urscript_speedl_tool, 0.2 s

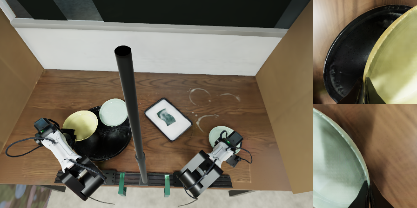R 367 947 306, 20 95 24, -58 31 -76, 3. L -395 854 329, 4 95 32, 8 -33 94, 3. Camera 987, 2 84 55, 100 -3 0

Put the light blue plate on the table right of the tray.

speedl(in_tool([0.001, 0.017, 0.050, -0.01, -0.01, -0.01]), a=5) # right
rq_move(255) # right
speedl(in_tool([0.000, 0.000, 0.000, 0.00, 0.00, 0.00]), a=5) # left
rq_move(255) # left
